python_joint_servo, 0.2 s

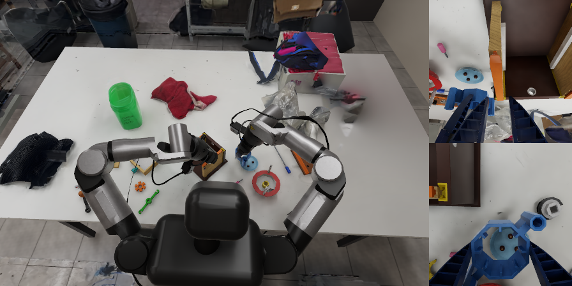R joints -113 -65 88 -88 66 -74 87, 451 -134 108, 16 20 -97, 76 -65 0, 71. L joints 59 154 92 -114 -81 -54 53, 408 4 150, 38 -37 -85, 68 73 -1, 26. Camera -130 -32 1051, 55 3 -83, 5 -100 0
right.servo_j([-1.970, -1.141, 1.541, -1.539, 1.159, -1.296, 1.526])
right.gripper.move(0.071)
left.servo_j([1.028, 2.695, 1.612, -1.992, -1.415, -0.941, 0.928])
left.gripper.move(0.026)

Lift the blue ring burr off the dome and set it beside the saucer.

right.servo_j([-1.968, -1.107, 1.566, -1.496, 1.154, -1.272, 1.494])
right.gripper.move(0.030)
left.gripper.move(0.027)
